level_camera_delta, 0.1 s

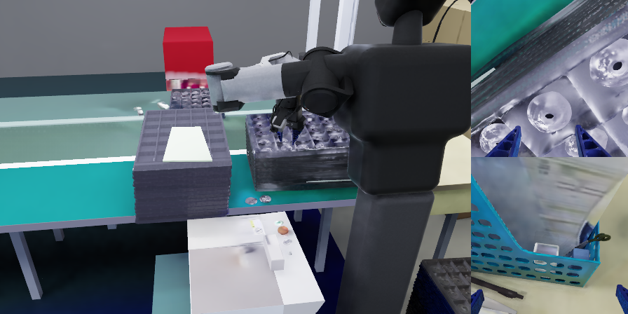R 709 578 1486, -28 58 76, 93 -4 38, 103. L 184 627 1260, 2 100 9, -87 -3 50, 45. Camera 813, 0 48 88, 100 0 0

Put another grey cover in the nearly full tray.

L489470486498499500499
